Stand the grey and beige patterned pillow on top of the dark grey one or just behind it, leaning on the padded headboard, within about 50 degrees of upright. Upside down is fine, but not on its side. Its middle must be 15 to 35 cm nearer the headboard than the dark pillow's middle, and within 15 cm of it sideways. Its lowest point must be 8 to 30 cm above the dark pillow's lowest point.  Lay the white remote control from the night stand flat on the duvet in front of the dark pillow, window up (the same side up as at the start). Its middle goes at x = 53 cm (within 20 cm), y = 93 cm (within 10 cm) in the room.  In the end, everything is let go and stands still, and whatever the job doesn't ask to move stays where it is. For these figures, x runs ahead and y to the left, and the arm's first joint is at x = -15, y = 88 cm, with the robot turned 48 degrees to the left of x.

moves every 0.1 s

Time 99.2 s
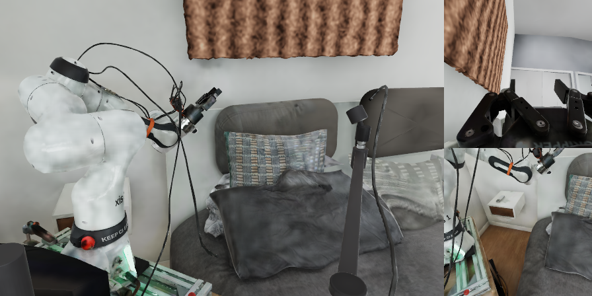C519 R495551581570434527529491405068e382541479

R495508498500500501521
R490516495499500501521
R487527492498502503517
R487532491497504505507
R492522494498503504500
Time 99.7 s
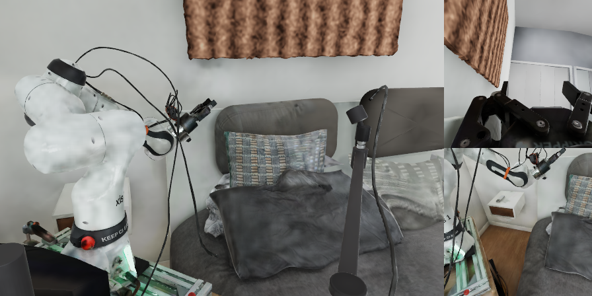C519 R491562579574439528527489404089e380541477

R495522495497503504500
R497529495495504506500
R493536495495504508500
R494534495496504508500
R498534496495505508500
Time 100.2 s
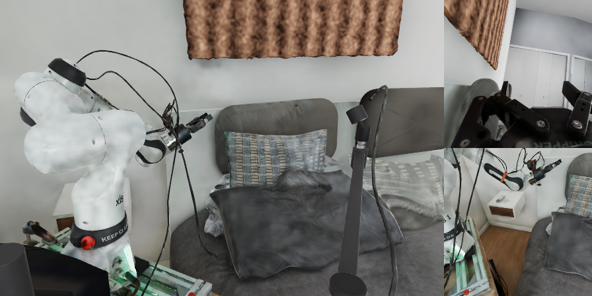C519 R488578576582451528523483404089e379541477

R499535497494505508500
R500536498495505508500
R500535498495505507500
R501536498495505507500
R502536499496504506500e513504509
